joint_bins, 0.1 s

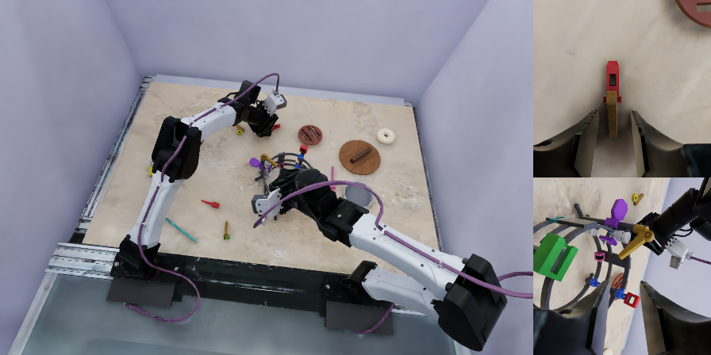R joints 51 63 37 -5 2 -76, 254 -58 177, 57 64 -52, 50 23 83, 31. L joints -25 145 118 -22 22 24, 541 8 19, 40 -60 -70, -83 -55 0, 35. Camera -118 -37 864, 47 3 -88, 10 -99 2

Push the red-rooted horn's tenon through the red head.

128 128 128 128 128 128 93 128 128 128 128 128 128 101
